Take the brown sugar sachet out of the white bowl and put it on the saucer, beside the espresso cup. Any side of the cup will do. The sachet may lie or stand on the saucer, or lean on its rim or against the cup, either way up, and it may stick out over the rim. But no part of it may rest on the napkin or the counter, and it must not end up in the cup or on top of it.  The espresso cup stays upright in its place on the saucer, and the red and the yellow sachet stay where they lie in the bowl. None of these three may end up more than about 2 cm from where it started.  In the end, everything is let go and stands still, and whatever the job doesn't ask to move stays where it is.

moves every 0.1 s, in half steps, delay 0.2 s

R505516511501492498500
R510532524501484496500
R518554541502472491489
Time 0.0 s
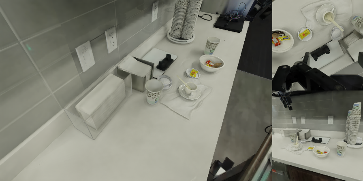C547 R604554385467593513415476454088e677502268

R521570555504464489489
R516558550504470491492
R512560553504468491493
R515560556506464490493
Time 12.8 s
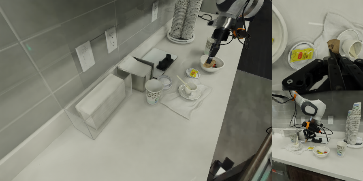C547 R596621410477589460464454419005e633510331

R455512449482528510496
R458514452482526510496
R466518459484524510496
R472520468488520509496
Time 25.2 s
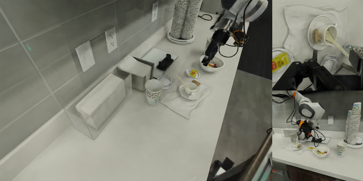C547 R586617400457577453447436444062e636508329

done
